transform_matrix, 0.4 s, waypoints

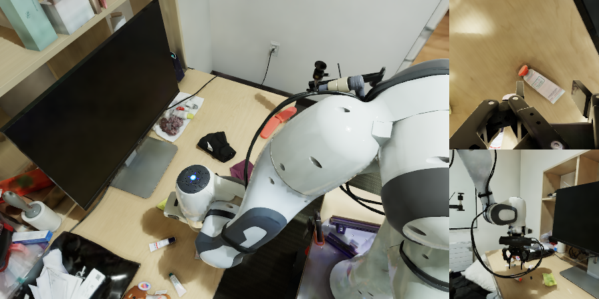R 445 45 79, -2 -1 -100, -85 53 1, 56. Camera 279 276 921, 23 -52 -82, -91 -40 0
matrix: -0.534 -0.845 -0.017 0.445 -0.845 0.534 -0.008 0.045 0.016 0.010 -1.000 0.079; gripper: 0.056

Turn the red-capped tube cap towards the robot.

matrix: -0.428 -0.904 -0.001 0.458 -0.904 0.428 0.000 0.049 0.001 0.001 -1.000 0.066
